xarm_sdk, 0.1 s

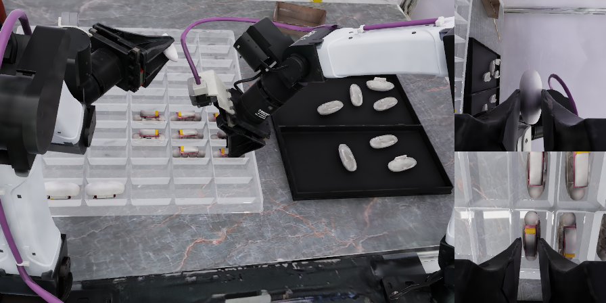R 282 10 33, -3 53 -85, 100 2 -3, 20. L 372 135 182, 79 -61 -2, 2 0 100, 22. Camera -266 190 713, 61 -20 -77, -12 -98 16
right.set_servo_cartesian([282.3, 9.7, 33.3, -178.1, -31.9, 90.1])
right.set_gripper_position(196)
left.set_servo_cartesian([372.0, 135.0, 181.7, 91.2, 0.6, 52.3])
left.set_gripper_position(218)

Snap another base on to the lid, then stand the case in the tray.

right.set_gripper_position(0)
left.set_servo_cartesian([372.0, 135.0, 181.6, 91.2, 0.6, 52.3])
left.set_gripper_position(0)
